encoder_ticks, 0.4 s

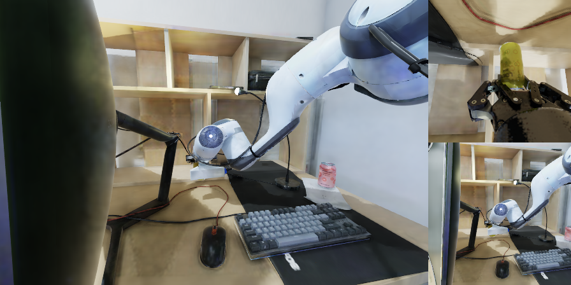R joints 6 63 26 -68 -123 152 110, 841 338 125, 88 4 -47, -5 100 0, 61. Camera 126 382 338, 97 -16 -16, -16 -99 0
2116,2761,2343,1277,654,3776,3299,61

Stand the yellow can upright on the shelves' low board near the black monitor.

2142,2925,2366,1540,719,3852,3135,61
